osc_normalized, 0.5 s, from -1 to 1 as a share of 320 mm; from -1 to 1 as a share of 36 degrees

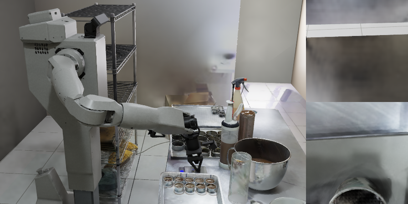R 667 -343 54, 22 2 -97, 7 -100 0, 65. L 447 237 -69, 93 -2 -38, -1 -100 1, 89. Camera 686 -1768 873, -14 93 -34, 99 15 0

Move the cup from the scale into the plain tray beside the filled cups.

[0.003, -0.003, -0.020, 0.000, 0.000, 0.000, -0.46, 0.000, 0.000, 0.000, 0.000, 0.000, 0.000, -0.98]
